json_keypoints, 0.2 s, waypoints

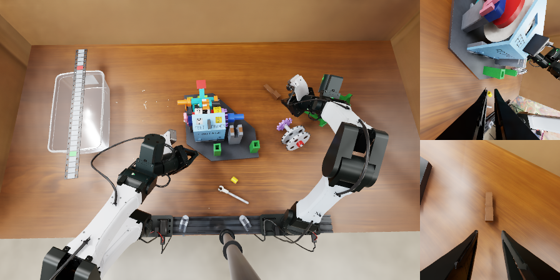R 462 -285 54, 55 41 -73, 61 -79 2, 40. L 226 77 114, 39 -67 -63, 18 -61 77, 14. Camera 29 18 894, 30 0 -95, -1 -100 -1
{"right": {"points": [396.2, -334.0, 142.1, 443.3, -261.3, 53.8, 480.2, -308.5, 54.9]}, "left": {"points": [179.7, 157.4, 189.4, 229.1, 66.3, 126.7, 223.0, 87.0, 100.9]}}

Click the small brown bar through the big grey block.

{"right": {"points": [396.6, -335.7, 141.4, 443.1, -259.9, 55.5, 480.9, -306.5, 55.8]}, "left": {"points": [179.5, 157.4, 189.3, 229.0, 66.2, 126.6, 222.7, 87.2, 100.4]}}
